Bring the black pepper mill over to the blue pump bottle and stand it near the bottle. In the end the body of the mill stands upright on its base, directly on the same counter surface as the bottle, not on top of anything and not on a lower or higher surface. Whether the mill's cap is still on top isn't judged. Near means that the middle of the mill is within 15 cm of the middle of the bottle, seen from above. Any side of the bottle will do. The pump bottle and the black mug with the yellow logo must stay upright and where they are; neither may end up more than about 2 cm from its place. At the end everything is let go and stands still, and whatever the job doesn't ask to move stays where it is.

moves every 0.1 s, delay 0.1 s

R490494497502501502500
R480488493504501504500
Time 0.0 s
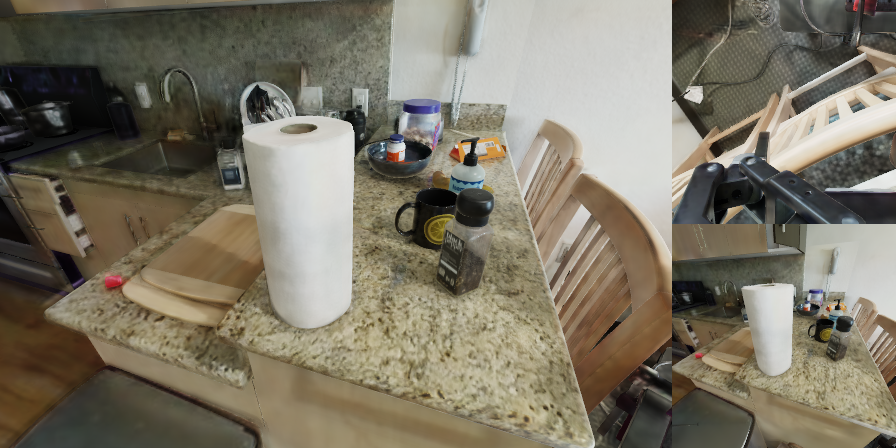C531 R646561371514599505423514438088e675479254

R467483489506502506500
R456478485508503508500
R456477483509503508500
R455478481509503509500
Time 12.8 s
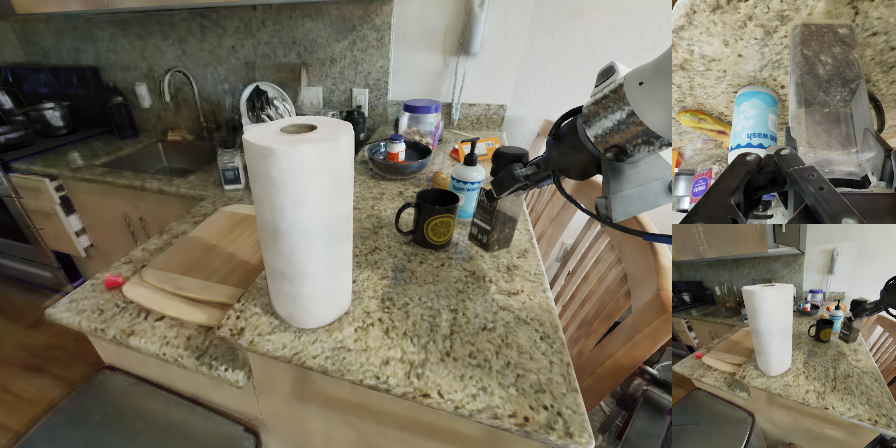C531 R568562371474575560408499462053e656477250

R526506528502504499490
R524509531501504499490
R519511527501503499490
R512517520
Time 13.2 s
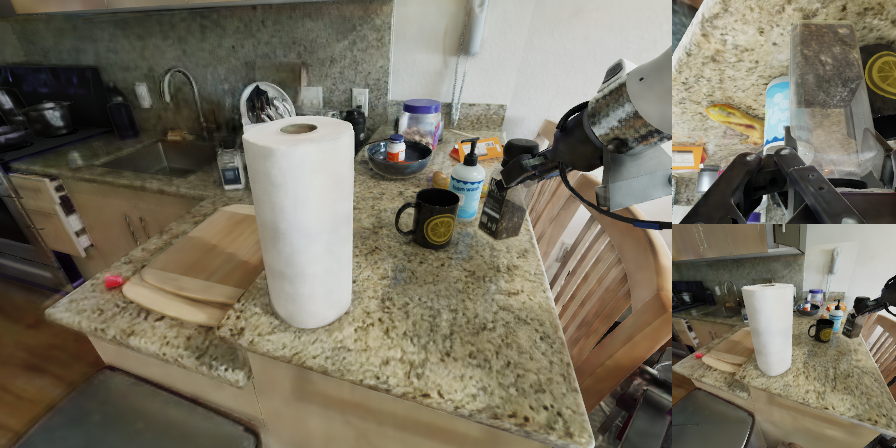C531 R576562380477574563406499467053e652477252

R505520513
R501521508
R500520505500500499490
R501517504
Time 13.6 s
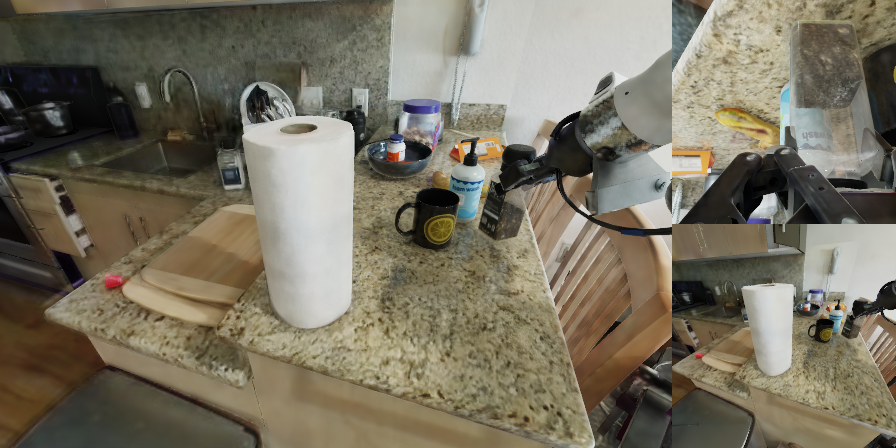C531 R578567385478574564405500468053e647475257

R501513502
R501511500
R500511498
R500511497
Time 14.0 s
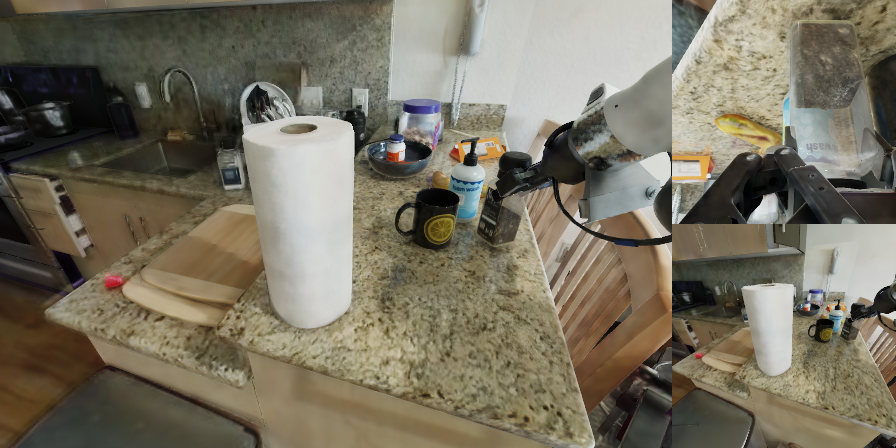C531 R579570386478574563405500467053e644474260

R500513497
R500511496
R500508496
R500505496
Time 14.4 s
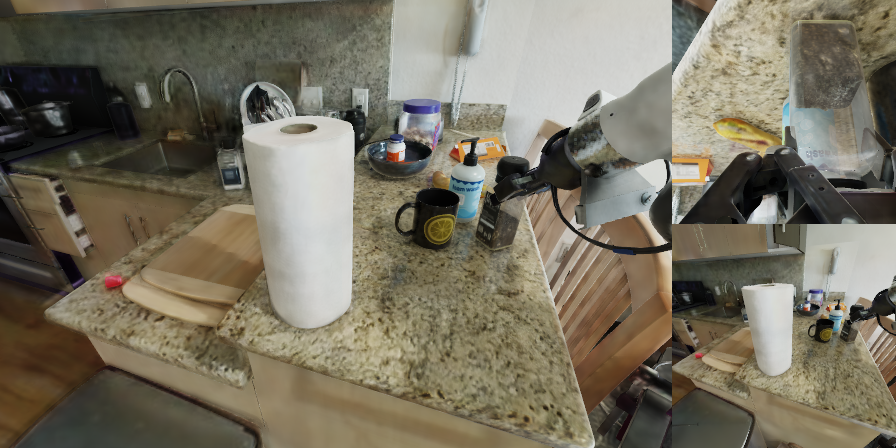C531 R578572387478574564406501467053e642474262

R501504496
R501503496
R501503496
R501503496
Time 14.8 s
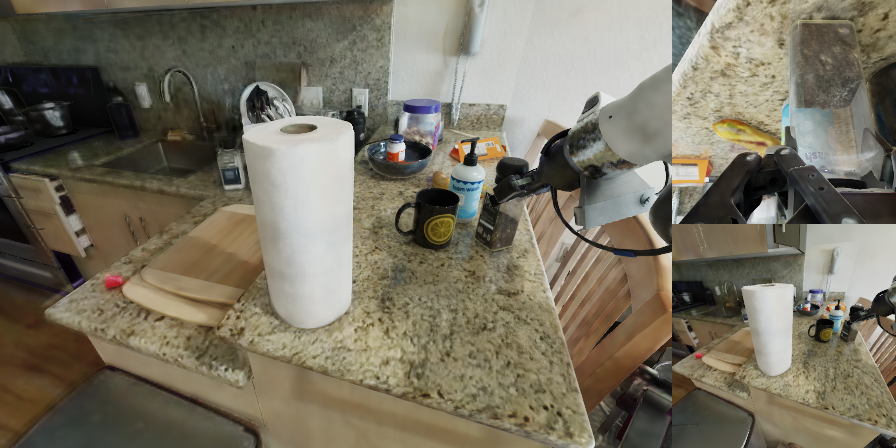C531 R578573386478574564406501467053e642473262

R502503497
R503503497
R503503497
R503503498
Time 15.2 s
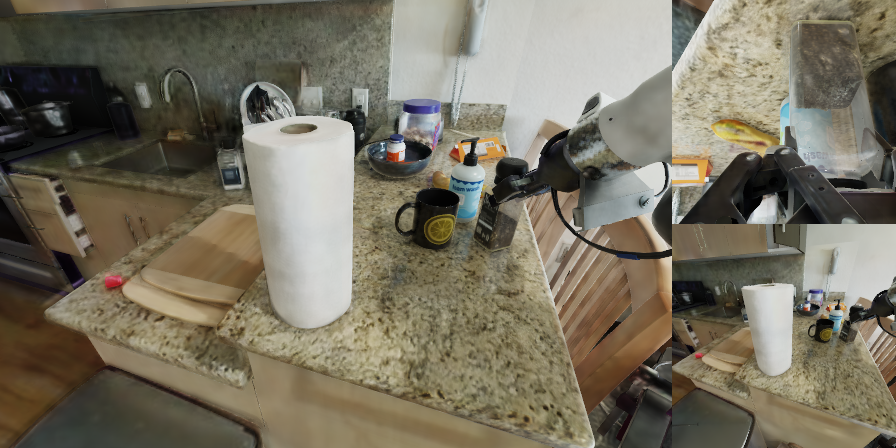C531 R578573386478574564405500468053e642473262

R503503497499501499535
R503503497499501499535
R503503497499501499535
R502500498500500499525
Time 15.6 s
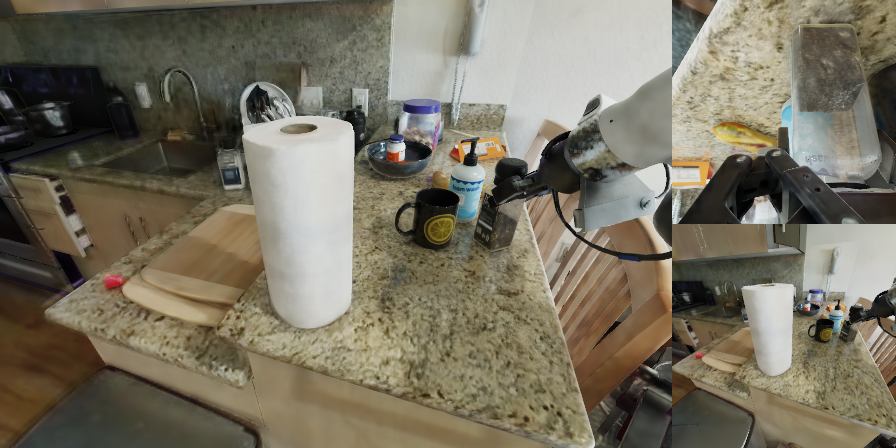C531 R579574386479574563405500468068e642473262

R498495500500500500513
R497493501
R499486496
R501480491
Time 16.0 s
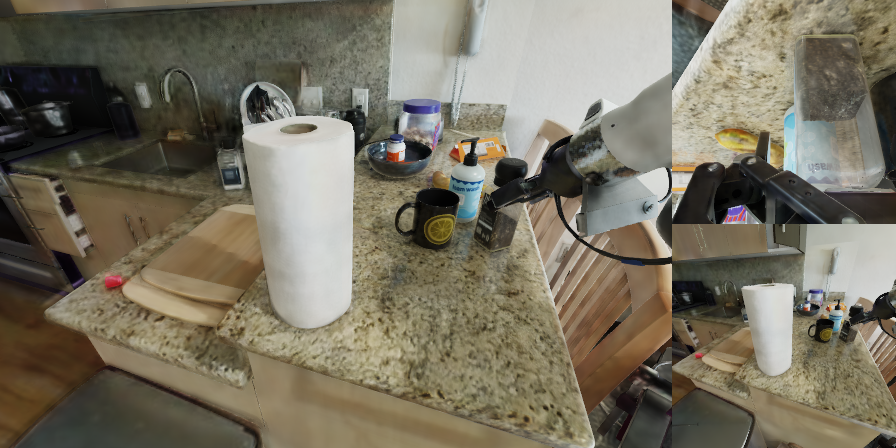C531 R579575385479575563405500469087e643474261

R504470483
R506462476
R509455471
R512450467
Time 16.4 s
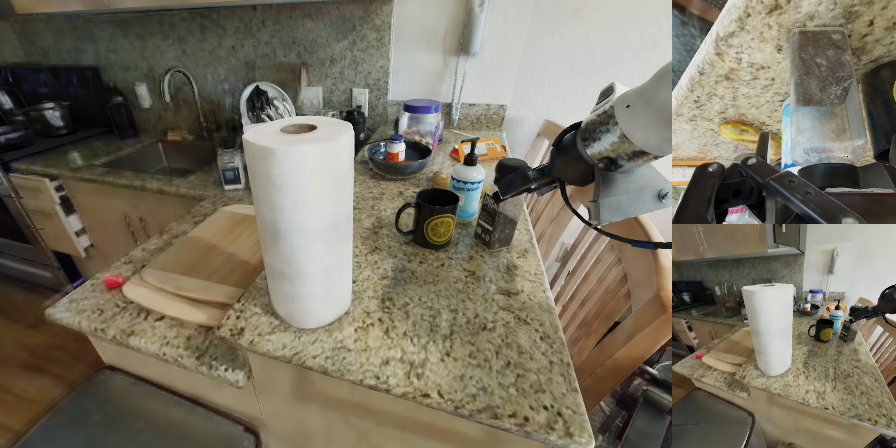C531 R579568381479575563405499469087e651476255

R514453468
R514457471
R511473480
R507488488
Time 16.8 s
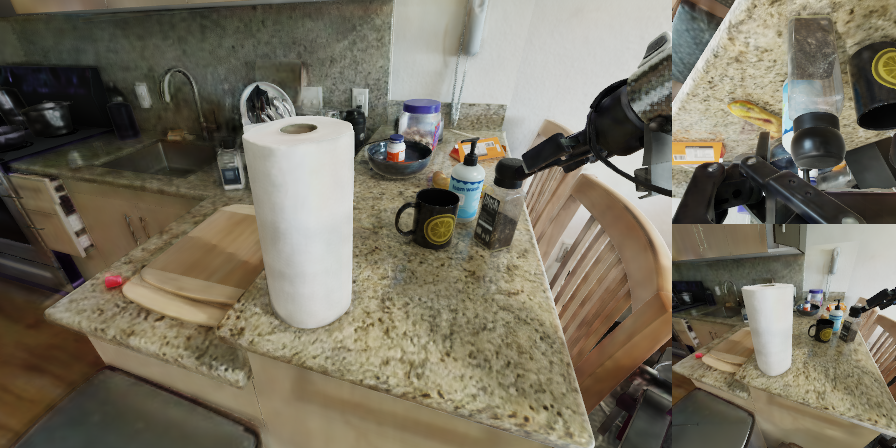C531 R582553373480574564404500471087e664483242

R504500495500497499500
R502506499499497499500
R501506500498497499500
R500504500499497499500
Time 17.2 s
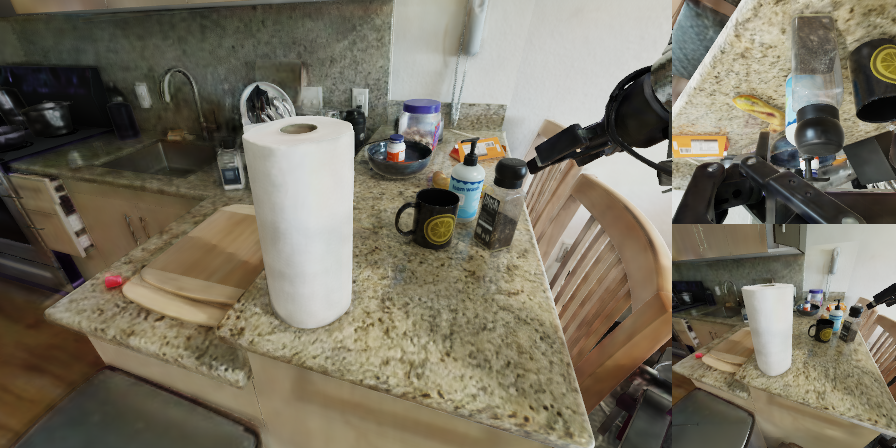C531 R584551371480574565404500471087e668486238

R499502501499497500500
R499502501
hold
R499500502
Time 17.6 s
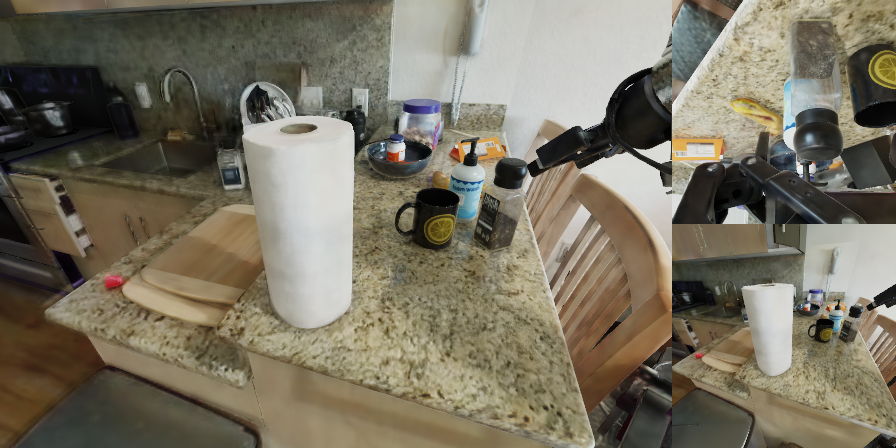C531 R584551371479574563405500469087e668486238

R499500502
R499500502
hold
hold
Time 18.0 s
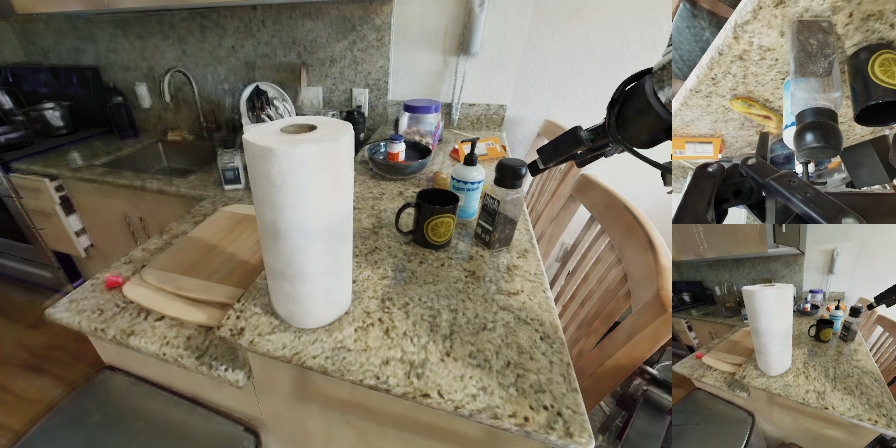C531 R584551371479574564405500468087e668486239

hold
hold
hold
hold
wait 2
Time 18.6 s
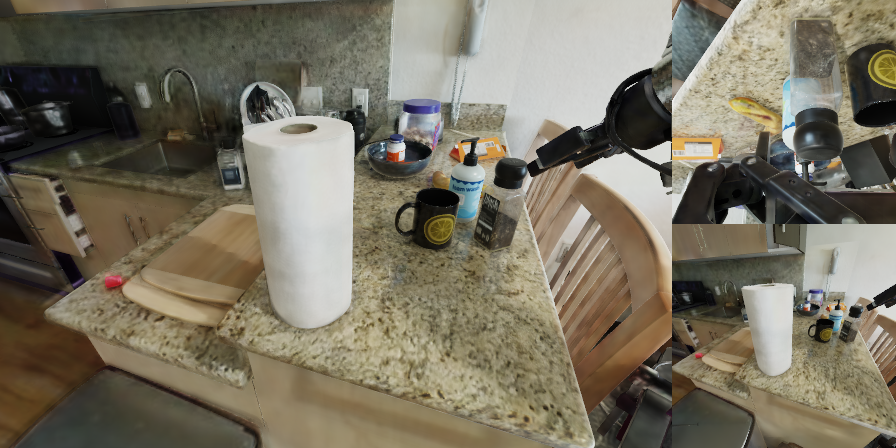C531 R584552371478574563405500468087e668486239

hold
hold
hold
hold
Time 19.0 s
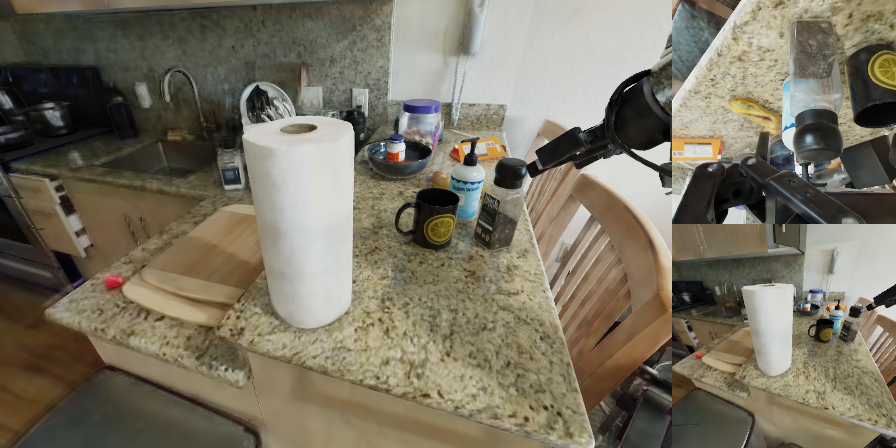C531 R584552371478574563405500468087e668486239

hold
hold
hold
hold
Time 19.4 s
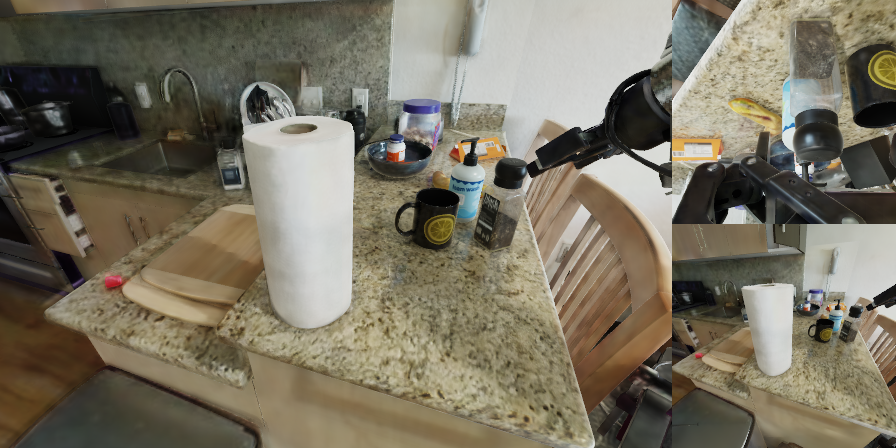C531 R584552371478574563405500468087e668486239

done
